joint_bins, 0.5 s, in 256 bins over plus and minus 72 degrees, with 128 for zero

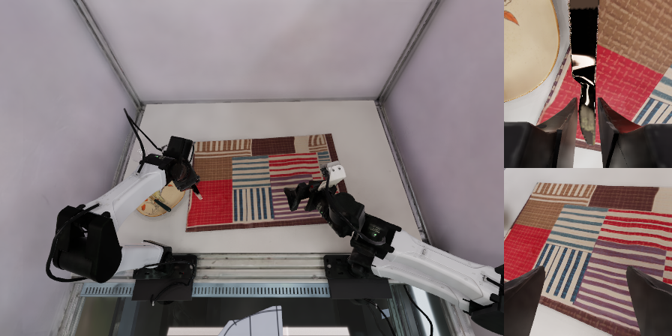R joints 57 33 21 -3 29 23, 201 -126 192, 87 44 -23, 38 -89 -25, 84. L joints -17 77 49 -39 -12 -44, 267 238 93, 43 8 -90, 47 -87 14, 17. Camera -124 2 860, 51 3 -86, 0 -100 -3

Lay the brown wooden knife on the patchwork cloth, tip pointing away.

128 128 128 128 128 128 255 107 169 153 127 135 141 0
